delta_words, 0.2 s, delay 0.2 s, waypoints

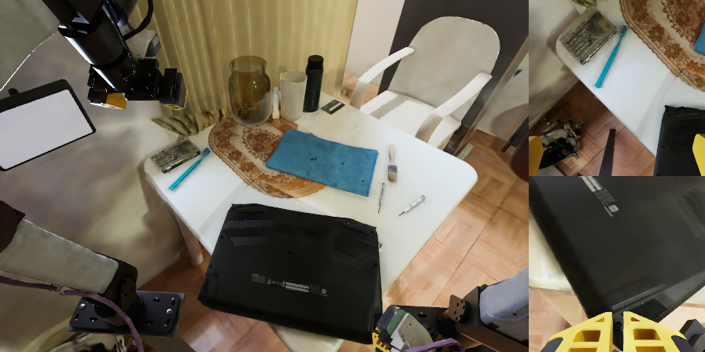R 184 545 118, -48 59 65, 69 -20 69, 3. L -221 278 442, 1 89 45, 100 2 -4, 93. Camera 592, -2 74 67, 100 3 0

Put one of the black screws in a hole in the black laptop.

R left 1 up 1 away 2 tipaway 0 close 2 L right 0
